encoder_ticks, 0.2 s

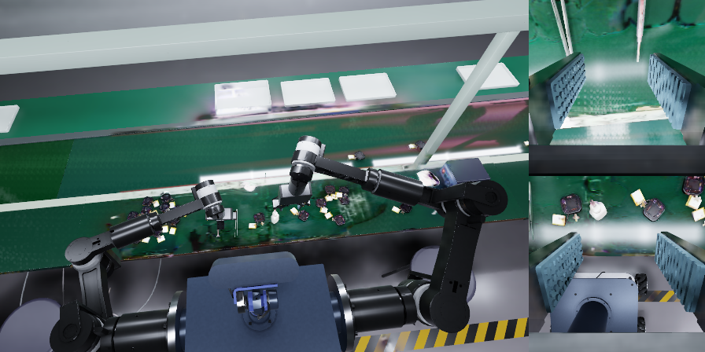R joints 23 65 -92 98 93 67, 387 -131 255, 24 1 -97, 1 -100 0, 56. L joints 5 71 -90 118 -83 -68, 463 128 77, 40 5 -92, 5 100 7, 49. Camera -119 -17 1246, 54 -3 -84, -10 -99 -3
2305,2791,1001,3163,3104,2815,56,2107,2853,1028,3394,1103,1271,49

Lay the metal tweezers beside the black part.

2305,2791,1001,3163,3104,2815,59,2028,2780,1014,3256,1073,1377,50
